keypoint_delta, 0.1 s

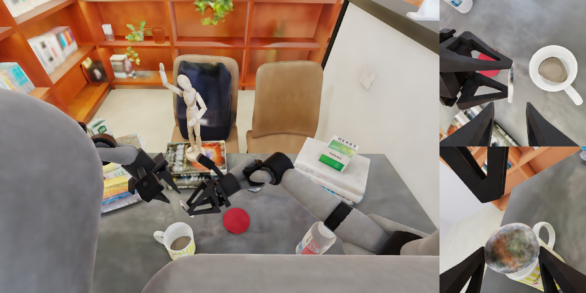R -71 516 278, -86 23 -46, -22 64 73, 51. L -115 467 285, 56 80 -20, -74 37 -56, 31. Base. Camera 675, 0 72 69, 100 -1 0

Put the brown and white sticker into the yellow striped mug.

R500499500499503503501498497 L500502500499501500505496505 B500500500
